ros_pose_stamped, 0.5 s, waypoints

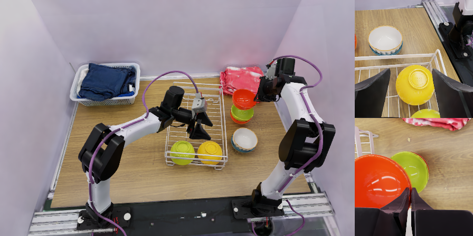R 435 -374 181, 61 6 -79, -15 -97 -19, 5. L 269 -128 200, -29 -94 -19, -95 27 15, 66. Camera -134 25 896, 56 -3 -83, -6 -100 0
right_pose: {position: {x: 0.4352, y: -0.3738, z: 0.1807}, orientation: {x: -0.941, y: 0.101, z: -0.315, w: 0.065}}
right_gripper: {position: 0.0047}
left_pose: {position: {x: 0.2686, y: -0.1284, z: 0.1999}, orientation: {x: 0.503, y: -0.584, z: 0.338, w: 0.540}}
left_gripper: {position: 0.0664}

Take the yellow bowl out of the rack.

right_pose: {position: {x: 0.4360, y: -0.3911, z: 0.1477}, orientation: {x: -0.947, y: 0.097, z: -0.305, w: 0.043}}
right_gripper: {position: 0.0000}
left_pose: {position: {x: 0.2461, y: -0.1349, z: 0.1580}, orientation: {x: 0.458, y: -0.695, z: 0.263, w: 0.488}}
